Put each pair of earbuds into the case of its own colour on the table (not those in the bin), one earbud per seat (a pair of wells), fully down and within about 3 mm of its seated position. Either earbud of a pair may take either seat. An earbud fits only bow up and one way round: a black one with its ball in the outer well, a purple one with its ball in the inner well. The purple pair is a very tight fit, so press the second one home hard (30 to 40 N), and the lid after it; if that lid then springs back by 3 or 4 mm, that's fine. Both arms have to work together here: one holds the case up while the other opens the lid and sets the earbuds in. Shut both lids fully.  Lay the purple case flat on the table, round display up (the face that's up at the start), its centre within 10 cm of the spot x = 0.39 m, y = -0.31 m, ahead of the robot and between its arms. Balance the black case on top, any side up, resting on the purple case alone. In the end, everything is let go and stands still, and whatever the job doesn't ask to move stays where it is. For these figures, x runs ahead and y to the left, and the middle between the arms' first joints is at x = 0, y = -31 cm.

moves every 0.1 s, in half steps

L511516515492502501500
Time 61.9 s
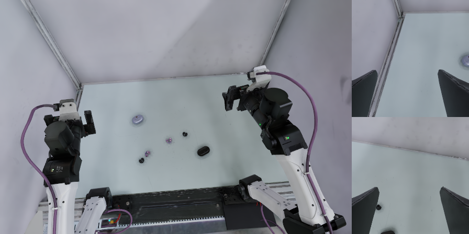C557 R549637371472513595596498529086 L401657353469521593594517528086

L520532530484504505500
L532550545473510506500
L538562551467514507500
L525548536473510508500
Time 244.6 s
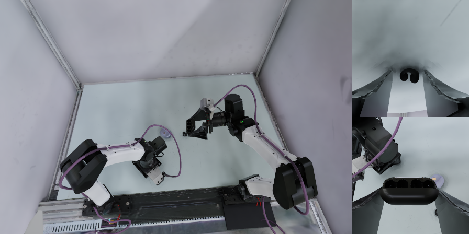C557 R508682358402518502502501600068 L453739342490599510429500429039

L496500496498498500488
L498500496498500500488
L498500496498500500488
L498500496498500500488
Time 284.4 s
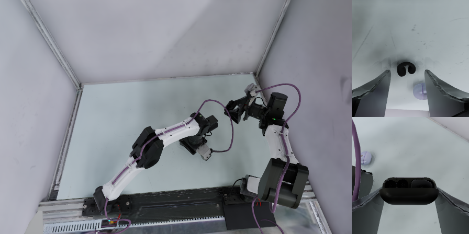C557 R555681384422518560561501579068 L507737368487599508432497427048

L506512500502492496500
L508512503502496496500
L508512503
L504512502
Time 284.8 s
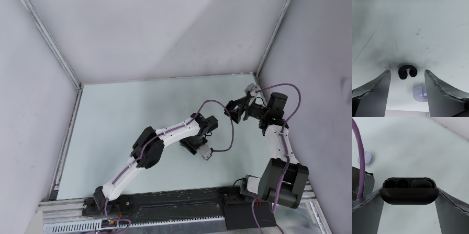C557 R555681384422518560561501579068 L507737368488599509433498426048

L500512500
L498512500
L498512498
L498510498
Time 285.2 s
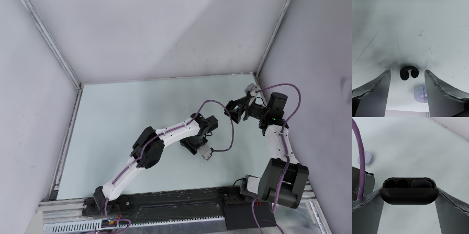C557 R555681384422518560561501579068 L508738369488599509433499426048

L498510498
L498508498
L498506498
hold
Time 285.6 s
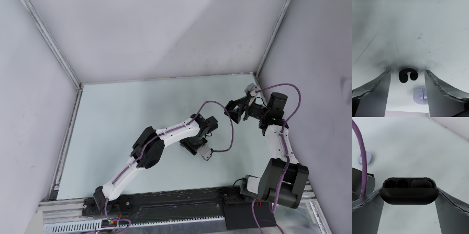C557 R555681384422518560561501579068 L507739368488599509433499426048

hold
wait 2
L500500498500500500494
L500500498500500500494
L500500498498500500488
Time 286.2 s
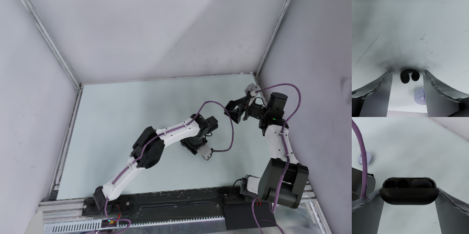C557 R555681384422518560561501579068 L508739369489599510433500425042

L496500498498500500488
L496500496498500502488
L498500496498500500488
L498500494498500500488
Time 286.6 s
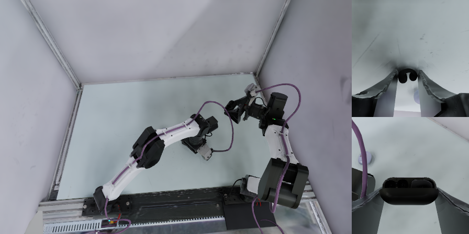C557 R555681384422518560561501579068 L508739369488599510433500425027

L498500496498500500488
L500500494496500500488
L498500496496500500494
L498500496498500500494
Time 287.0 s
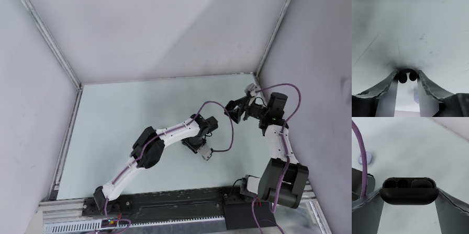C557 R555681384422518560561501579068 L508739369488599510433500425026

L500500496498500500494
L500500494498500500504
L500500496
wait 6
R471500492500490500490 L498490498
R439500483500480500490 L498480498498500498500
R416500475500470500490 L500470498
R430500478500476500490 L500470498
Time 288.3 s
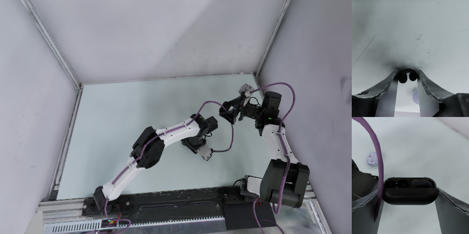C557 R547681382417518552553501585068 L507739368488599508433498425026

R461500487500486500490 L506452502505492484500
R486500495 L511434513512484471500
R492500497 L516420519518476457500
R492500497 L527406534522470448500
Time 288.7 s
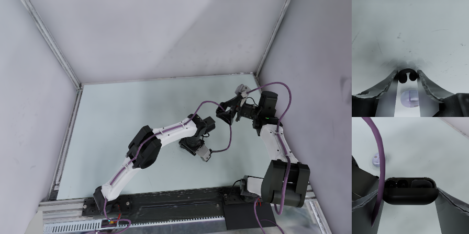C557 R544681382415518550551501586068 L505736363494600502439498421026

R492500497 L536400549529468440500
R494500498 L540402553529468438500
R496500498 L540406549529468438500
L542406552527470436500
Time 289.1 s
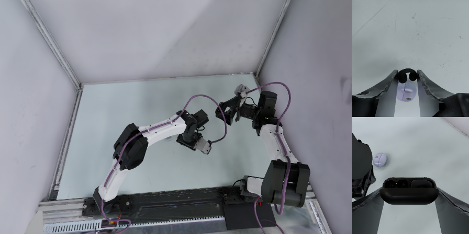C557 R544681381415518549550501587068 L505728364514599507453513413026

L542400552527470434500
L542394554528470432500
L540388553528472432500
L540384553528472432500
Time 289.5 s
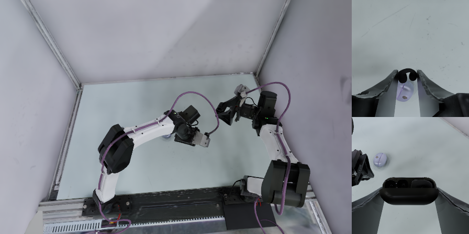C557 R544681381415518549550501587068 L506721365536593513469524408026

L536382551528474430500
L532380549526474430500
L524376544526476428500
L523370542524476428500
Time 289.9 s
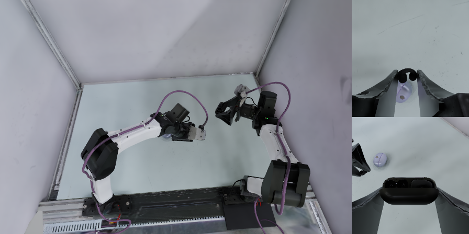C557 R544681381415518549550501587068 L506714365555581519487531406026

R477500490500492500490 L517366538524478426500
R455500480500484500490 L513362535524480426500
R432500468500476500490 L511368533524482430500
R423500462500472500490 L512374531523486436500
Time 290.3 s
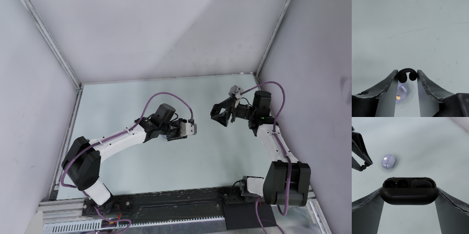C557 R536681378410518541541501591068 L504705363572565525504532405026

R421500457500470500490 L512378531523488440500
R446500470500480500490 L513394533524490452500
R454500470500482500490 L502390526522490448500
R454500468500482500490 L492380519523490442500
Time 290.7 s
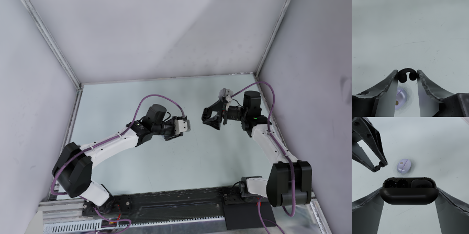C557 R526681373406518528529501596068 L503700362581552527512529405026

R445500459500478500490 L479374508521492436500
R441500455500476500490 L477362506524494432500
R464500471500484500490 L480358502526498432500
R483500487500494500490 L480366498525500434500
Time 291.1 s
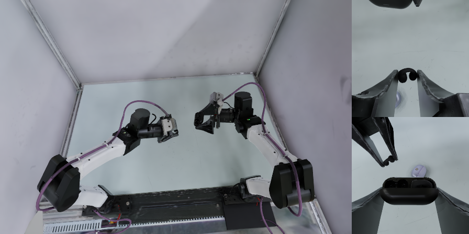C557 R518681366403518517517501599068 L497692359591531528521524405026

L476372496525504440500
L475374492525504442500
R480500480500490500490 L476380494526504448500
R457500458500480500490 L479388492528504454500
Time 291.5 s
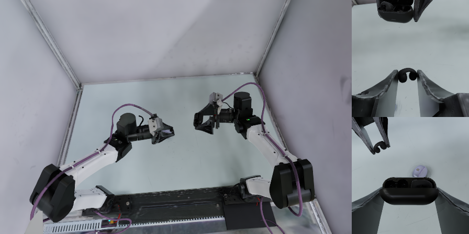C557 R516681365403518514515501599068 L493685355596512525523518404026

R439502439500472500490 L481394492527504460500
R454500454500478500490 L484406501527500468500
R460502453500480500490 L480410498527500470500
R458502448500478500490 L476412494529500468500
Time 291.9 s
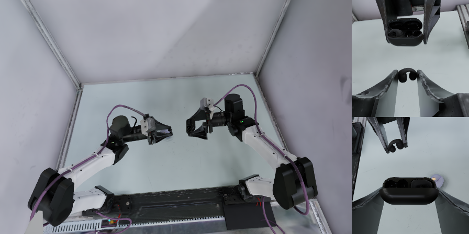C557 R508681357402518501501501600068 L491679353598501520520517403026

R458502448500478500490 L476418496527500470500
R466502455500482500490 L473414492529502470500
R478502470500488500490 L471408488529504468500
R487502483500494500490 L467408481529504468500
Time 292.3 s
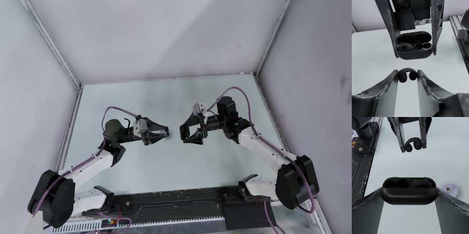C557 R502681349402518490490501600068 L487676350599492515516517403026

R493500491 L468408477531506470500
R498502498 L472410476528506472500
L472418478524506476500
L479446486505502484500
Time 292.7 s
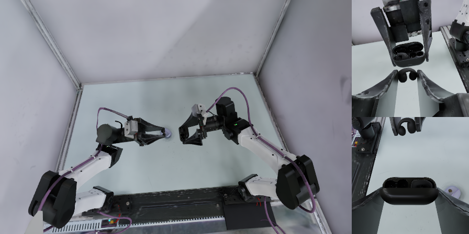C557 R501681349402518489489501599068 L484670346598484507510519402026

L482474497489500491500
L488490505472500496500
L489498509464500499500
L505466506484500495500
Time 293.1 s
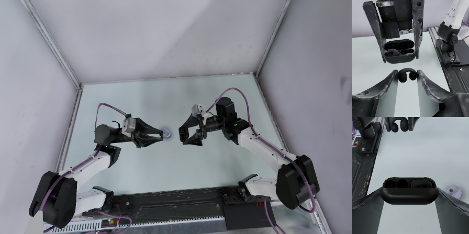C557 R501682348402518489489501599068 L483672343599487503504503400026

L522434502505500488500
L526418504519496486500
L543416512526498482500
L555426520526496482500
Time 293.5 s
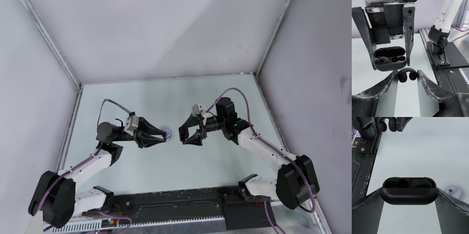C557 R501682348402518489489501599068 L487669340599487496496502400026

L564440529524494482500
L565452535524490482500
L555462541522486482500
L547466542520484482500
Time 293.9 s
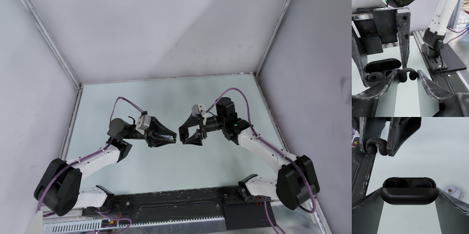C557 R501682349402518490490501599068 L496671340599487489489501401026

L531458541522482482500
L525456538522482482500
L521454536522482482500
L521458536519482484500
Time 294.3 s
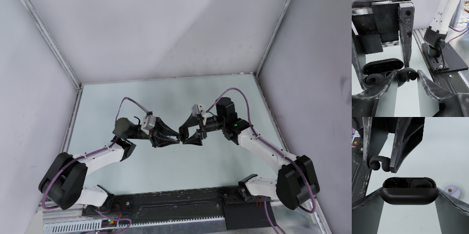C557 R501682349402518490490501599068 L499673341599488489489500401026

L517458536519482484500
L515456535519482484500
L515458535517482483500
L517460536517482483500
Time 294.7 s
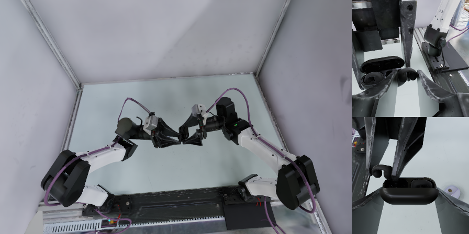C557 R501682349402518490490501599068 L501675341599488489489498401026

L517462534517482485500
L515460533517482485500
L513460533517484485500
L511460533515484485500
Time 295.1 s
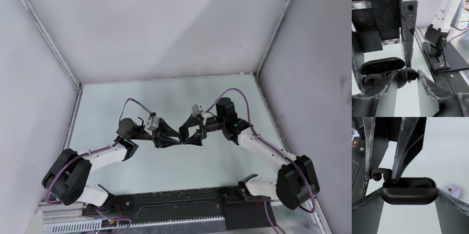C557 R501682349402519490490501600068 L501676341599488489489499401026

L511458533515484485500
R500496500 L510458531515484485500
R500496500 L510458531515484485500
R500496498 L510458531515484485500
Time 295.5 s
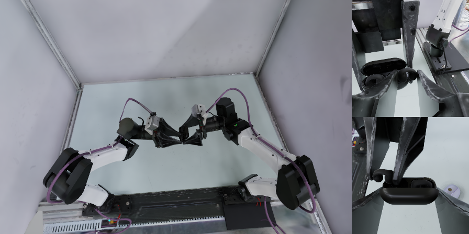C557 R501682349402519490490501600068 L502676342599488490490500401026

R500496498 L508460529515484487500
R500496498 L504464522513486489500
R500496498 L501474516509490491500
R500496500 L499484508506494495500
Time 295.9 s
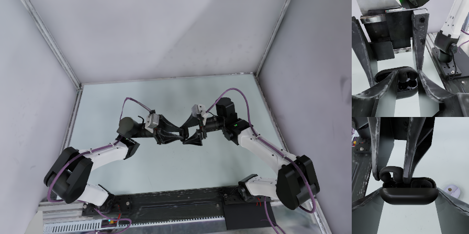C557 R501682349402519490490501600068 L503672345598484494495505400026

R500496498 L500490502
L500496500
hold
hold
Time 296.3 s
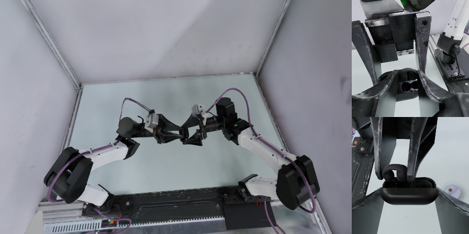C557 R501682348402519490490501599068 L503671346598483496497507400026

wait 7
L500504498498500502500
L500508498496502504500
L502512498494502505500
L502516498491502507500
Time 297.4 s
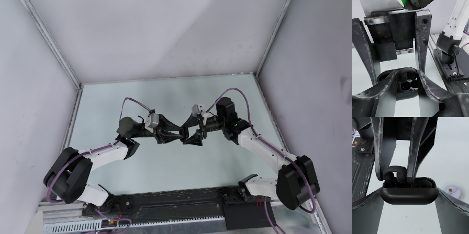C557 R501682348402518490490501599068 L503672346599484496496505400026

L502518498493502507500
L502520498493502507500
L500518498496502506500
L500518498
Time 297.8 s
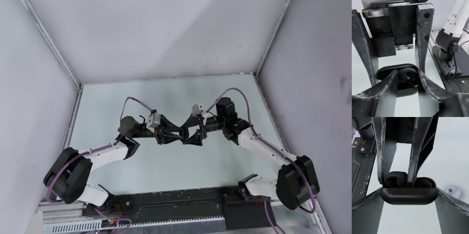C557 R501682348402518490490501599068 L503674346599486496496502400026

L500516498
L500518496
L500518496
L500518496
L500518498
L500518498
L500516498
L500518498
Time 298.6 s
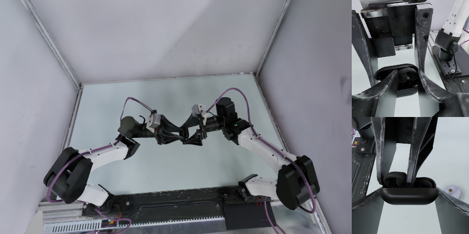C557 R501682348402518490490501599068 L503674345599486495496503400026

L500516498
L500512498
L500506500
hold
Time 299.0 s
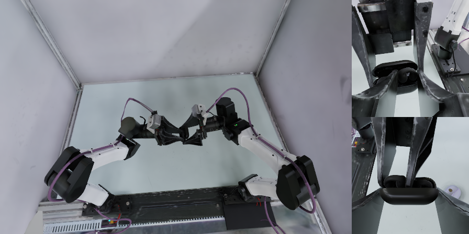C557 R501682348402518490490501599068 L503675345599487495495502400026

hold
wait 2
L500502502500498500514
L500500502500498500507
L500500502500498500505
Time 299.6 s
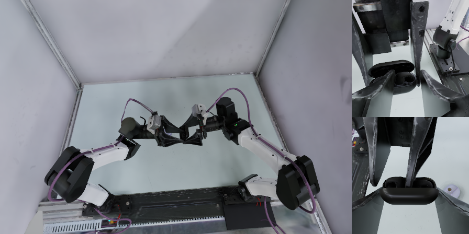C557 R501682349402519490490501600068 L504676344599487494494502400035

L499500508
L500500506
L500500506
L500500506
L500500506
L500500504
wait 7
L500498506
L499496508
L496490506
L492484505
L492484505
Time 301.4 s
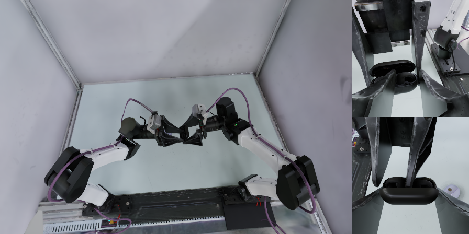C557 R501682349402519490490501600068 L503676345599487495495502400033

L494484505
L494484503
L494484503
L494484503
